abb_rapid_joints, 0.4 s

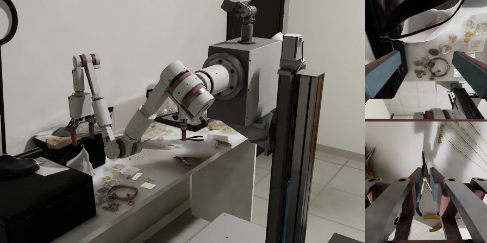R joints 132 -90 -113 -93 20 131 -6, 403 -168 60, 0 -1 -100, 58 -81 1, 12. L joints -127 -89 101 -113 -14 149 -19, 473 402 209, -1 1 -100, -2 -100 -1, 78. Camera -754 1447 865, 55 -76 -34, -81 -58 0
T_ROB_R: MoveAbsJ [132.4,-89.8,-112.6,-93.3,19.8,131.4,-5.5], vmax, fine, tool0;
T_ROB_R: g_MoveTo 12.3;
T_ROB_L: MoveAbsJ [-127.1,-88.7,100.6,-113.2,-13.9,149.4,-18.5], vmax, fine, tool0;
T_ROB_L: g_MoveTo 78.2;

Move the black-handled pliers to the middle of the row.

T_ROB_R: MoveAbsJ [119.9,-96.1,-105.7,-100.5,3.6,130.8,12.8], vmax, fine, tool0;
T_ROB_R: g_MoveTo 0.0;
